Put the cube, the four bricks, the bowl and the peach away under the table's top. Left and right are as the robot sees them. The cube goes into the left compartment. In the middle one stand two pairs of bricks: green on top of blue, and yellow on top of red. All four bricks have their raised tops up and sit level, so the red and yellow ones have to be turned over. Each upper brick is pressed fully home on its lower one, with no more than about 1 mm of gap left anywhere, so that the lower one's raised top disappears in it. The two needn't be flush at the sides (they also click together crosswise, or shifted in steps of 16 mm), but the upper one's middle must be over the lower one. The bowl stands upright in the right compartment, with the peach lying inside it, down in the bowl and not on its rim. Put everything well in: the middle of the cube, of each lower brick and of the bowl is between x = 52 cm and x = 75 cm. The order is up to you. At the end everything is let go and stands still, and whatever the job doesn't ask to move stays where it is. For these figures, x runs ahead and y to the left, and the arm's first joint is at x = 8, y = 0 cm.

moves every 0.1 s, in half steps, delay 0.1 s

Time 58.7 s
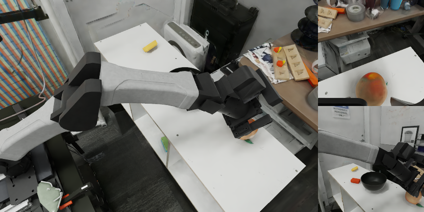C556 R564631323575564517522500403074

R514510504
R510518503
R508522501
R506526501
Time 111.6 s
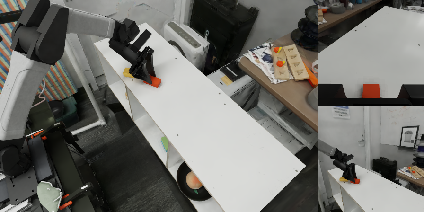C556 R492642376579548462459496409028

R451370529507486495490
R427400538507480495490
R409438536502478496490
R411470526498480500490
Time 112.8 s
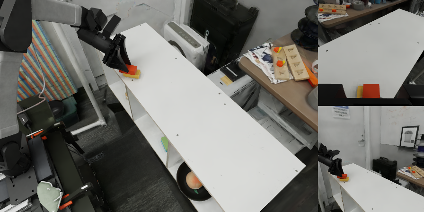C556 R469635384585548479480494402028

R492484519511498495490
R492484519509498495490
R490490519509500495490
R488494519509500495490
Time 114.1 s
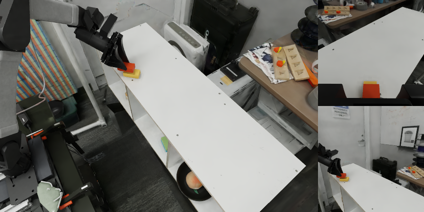C556 R466636387586548483481499402028

R502494502
R504494502
R504494500
R504494500
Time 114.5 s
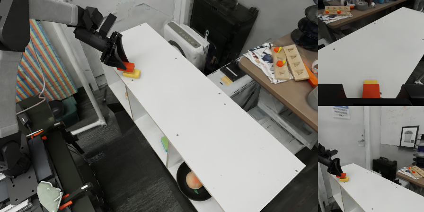C556 R466636388586548483481499402028

R502496500
hold
hold
R510498499
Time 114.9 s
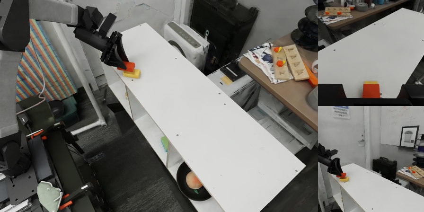C556 R466635388587547483481499402028

R517498496502502498490
R521498494
R519498492
R521502490
R519508488498500500490
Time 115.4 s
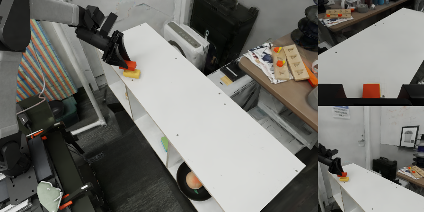C556 R469635389587546484480503402028

R517512488
R514512485
R508510487
R504508486
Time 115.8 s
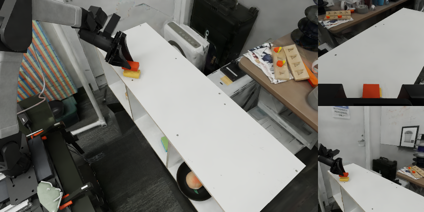C556 R471635389587546484480504402028

R501506488
R500508486494500503490
R500508486494500503490
R500506486494500503490
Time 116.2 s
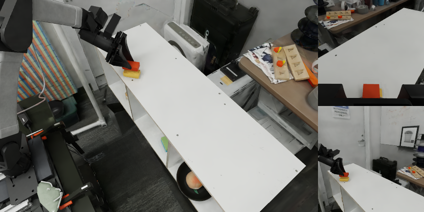C556 R471635389587546484480504402028

R499506488
R499504492
R498502496
R496500498
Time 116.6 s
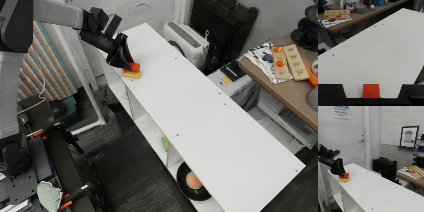C556 R472636387587546483480502402028

hold
hold
R498504500
R498508500
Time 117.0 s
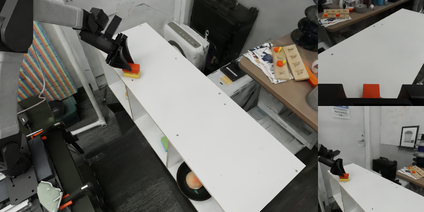C556 R471636387587546482480501402028

R498514500500500502490
R498516502
R500518504498500502490
R498522502
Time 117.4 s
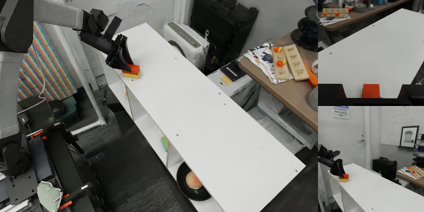C556 R471637386587546482480500402028

R498530500496500502490
R498534500496500504490
R498530500
R498530500
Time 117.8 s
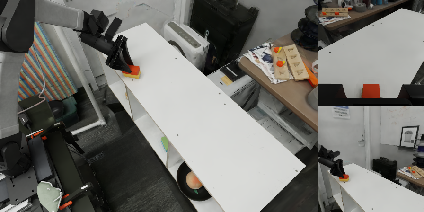C556 R471638386587546481480499402028

R498530500
R498528500
R498530500
R498530500
R498528500
R496528502
R481556494494498515490
R467584486491496527490
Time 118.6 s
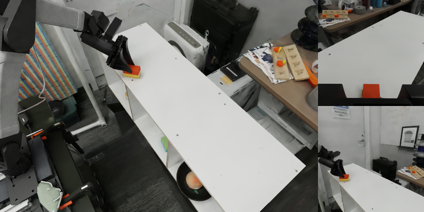C556 R472638386588544481479498402028

R464590482488496531490
R449616472485494541490
R436640463480494550490
R436640463482494550490
R436638465482494550490
R436636465482494550490
R436636465482494550490
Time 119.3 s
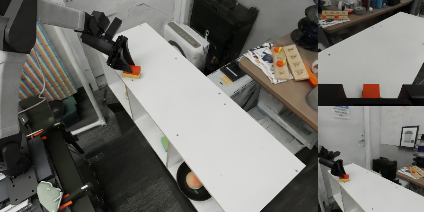C556 R472638386588543480479498402028

R436636465482494550490
R436636465482494550490
R436636465482494550490
R436636465482494550490
R436634465482494550490
R436636465482494550490
R436636465482494550490
R436636465482494550490
R436636465482494550490
R500500500500500500490
hold
R498506500
R496510500
R504492504502500498490
R509474507505502492490
R515450510510504487490
R519426512514504481490
R519416514516504482490
R520404516520504482490
R518406516520504482490
R518406516520504482490
R518410516518504482490
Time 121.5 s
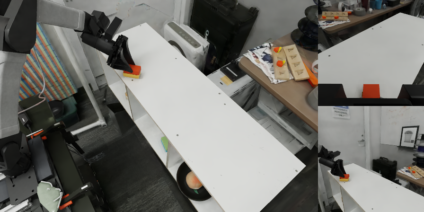C556 R473637386588542480479498402028

R517414514518504482490
R517414514518504482490
R517422514518504484490
R513440513513502487490
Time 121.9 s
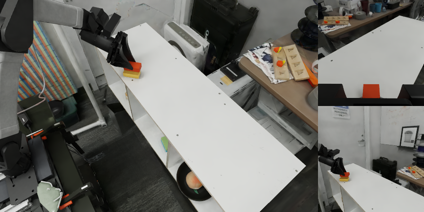C556 R474632386590540481478502402028

R507468509509502493490
hold
R498514498
R496516498
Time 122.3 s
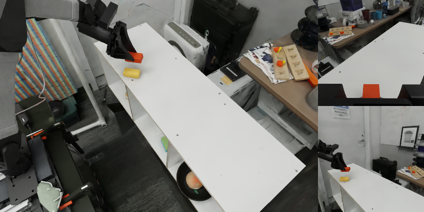C556 R475624388592536482477510403028

R496514498
R496514496
R496514496
R496514496
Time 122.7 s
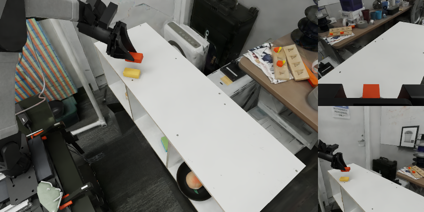C556 R475624388592536482477510403028

R496514496
R496514498
R496514498
R501510488497500506490
R504508480499500508490
R510510469504502519490
R512504467513504528490
R513490469524506537490
R509478473532508542490
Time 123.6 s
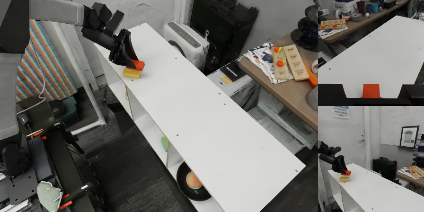C556 R478630382586546478472506404028

R505474476535508546490
R498480480535506548490
R496486481532506552490
R494488483534506552490
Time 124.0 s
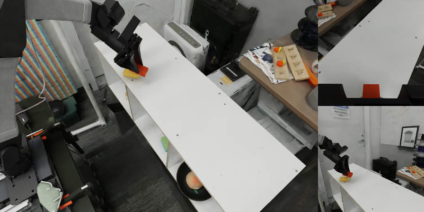C556 R481629376574564480464512407028

R495484487536506552490
R497478490539506549490
R498472496539506547490
R498470498539504547490
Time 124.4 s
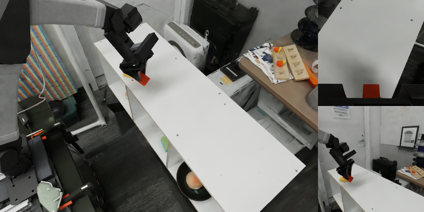C556 R483633369552584483453511412028

R498470500539504547490
R498476498537504546490
R497486494535502548490
R495498493533502550490
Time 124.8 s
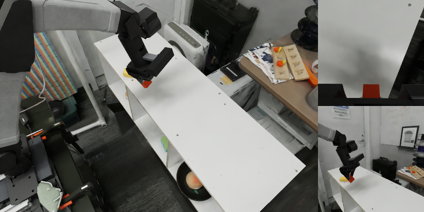C556 R485631366531595496443515419028

R493512491530500554490
R491518489530500554490
R489516491532500554490
R491510491532500552490
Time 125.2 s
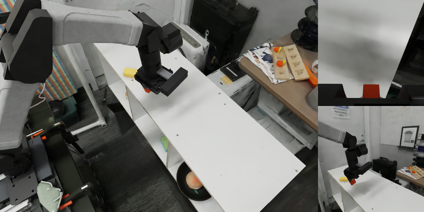C556 R488634361507599508434510425028

R494504495533500550490
R494504495535502550490
R493504493531502546490
R491506493530500542490
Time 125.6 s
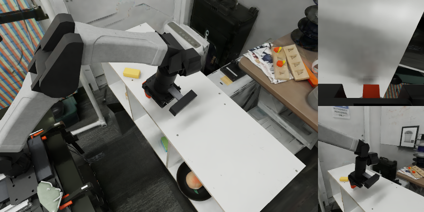C556 R490638358484596521428503430028

R488498499523498529490
R489498505518496518490
R491496507513494510490
R499500508511494505490
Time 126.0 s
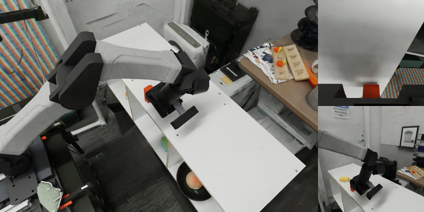C556 R490641355470591530426497433028

R501502506510496503490
R501506508508496501490
R501508506508496499490
R501512506506496499490
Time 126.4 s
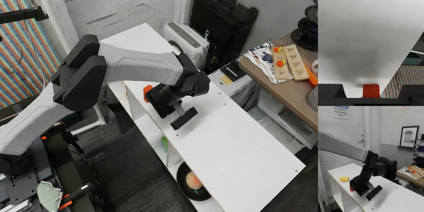C556 R490641356467589531427497432028

R501514506506496499490
R500514504506496499490
R502512504506496499490
R502512504504496498490
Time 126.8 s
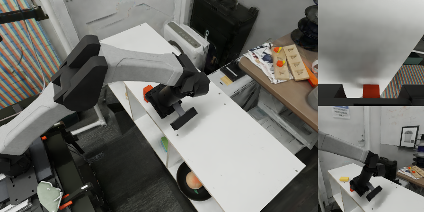C556 R489642356467589532427497432028

R502512502504496498490
R502512502504496498490
R502510504504496498490
R502510502
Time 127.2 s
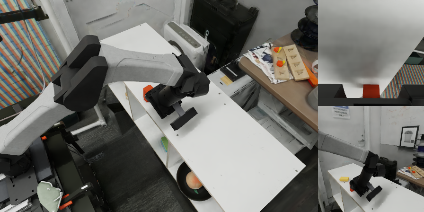C556 R489642356467588533427498432028

R502510502
R502510500
R502510500
R502510498
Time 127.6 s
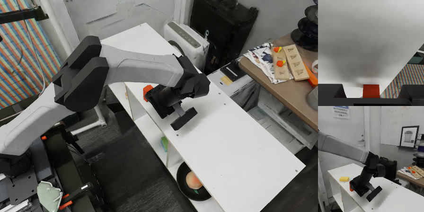C556 R489642357466588534428499431028

R502510498
R504510498
R504494498
R504478498
R499466508496498496490
R494454517495498491490
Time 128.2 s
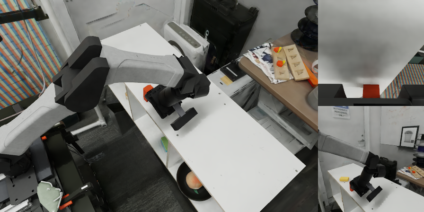C556 R490642357466588534428499431028

R487446525490494483490
R482438534485492472490
R481432540480490462490
R483426540479488453490
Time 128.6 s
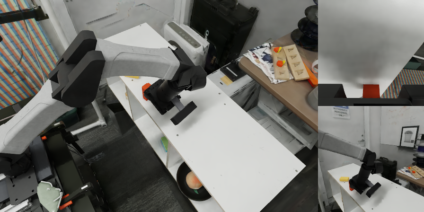C556 R487642360472593525432499426028

R492420539480490447490
R498414534480492445490
R502414532480492443490
R501416530480492445490
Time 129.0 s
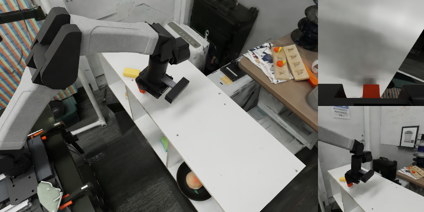C556 R484637367494599511441505419028

R497420530480492445490
R493422527480494447490
R491422527482494448490
R491420527482494446490
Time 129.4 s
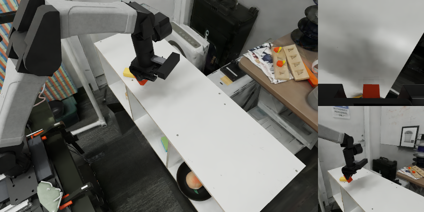C556 R481635373514599500450507414028

R491420525482492446490
R491420525482492446490
R487424525484492446490
R485428523484492446490
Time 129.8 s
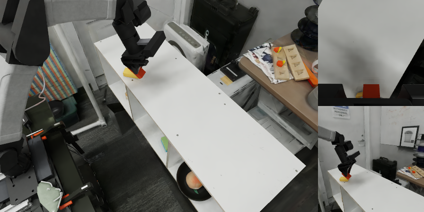C556 R478632380541590489461507408028

R482438518484492446490
R484444516484492444490
R485454510486492444490
R487460507486492444490
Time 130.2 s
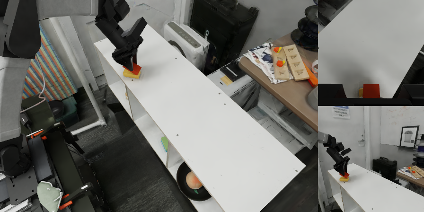C556 R473633384561578483470502404028

R491466507488492446490
R495464511492492449490
R503460510498496460490
R501468510499498470490
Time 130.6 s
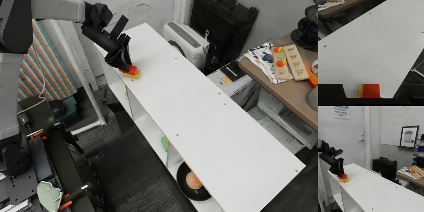C556 R469636385580557482479498402028

R501476508500500480490
R495484506500500486490
R494492501499500490490
R488492503499500494490
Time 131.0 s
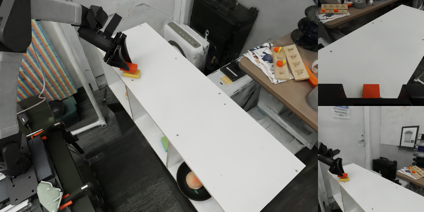C556 R469635386585550482479499402028

R487492505
R487492505
R489490507
R489486507
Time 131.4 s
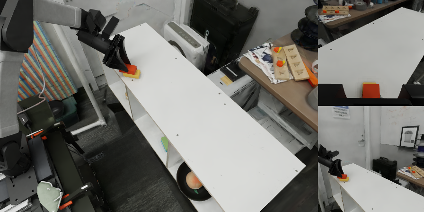C556 R468638387587546481480498402028

R489486505
R489486505506500505490
R489486505503500506490
R489486505503500506490
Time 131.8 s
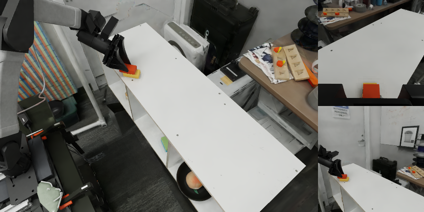C556 R468638387587545481479498402028

R489486505503500506490
R489486505503498506490
R492486503
R494488501
